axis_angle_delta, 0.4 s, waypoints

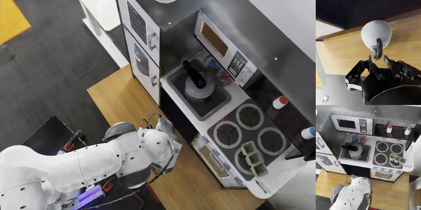R 471 -84 -402, 18 17 -97, -34 -91 -23, 50. Camera 269 -296 1056, 23 21 -95, 67 -74 0

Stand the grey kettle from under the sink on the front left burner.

position: 0.1 -0.1 0.2; rotation: 0.05 -0.69 0.73 0.2; gripper: 5.0
